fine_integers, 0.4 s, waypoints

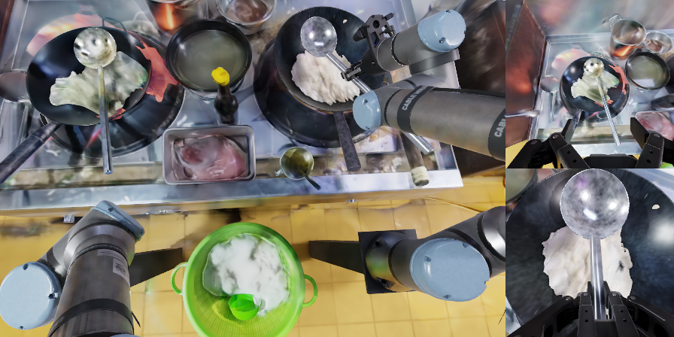R 550 -333 139, 35 21 -91, 51 -86 0, 20. L 376 455 485, 47 -3 -88, -2 -100 2, 87. Camera 81 -1 823, 26 -4 -97, -5 -100 3
55007,-33291,13870,-28634,-7896,-6085,2013,37632,45465,48465,30215,-279,7488,8706

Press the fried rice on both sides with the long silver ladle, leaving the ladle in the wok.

52207,-32618,15192,-28826,-8539,-4911,15,37632,45465,48470,30215,-279,7488,8707
